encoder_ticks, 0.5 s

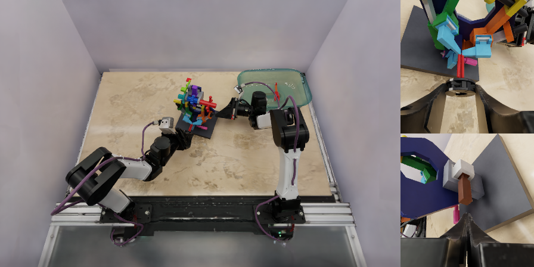R joints 8 129 68 44 -65 39, 439 -73 71, 26 96 -13, 52 -25 -82, 0. L joints -40 87 21 54 -14 -33, 315 69 98, 88 -42 -23, -27 -83 49, 39. Camera -155 12 954, 48 0 -87, 0 -100 0
2143,3515,2817,2548,1307,2487,0,1592,3043,2285,2663,1889,1672,39

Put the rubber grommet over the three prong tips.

2143,3515,2817,2548,1307,2487,0,1602,3059,2299,2660,1903,1674,0
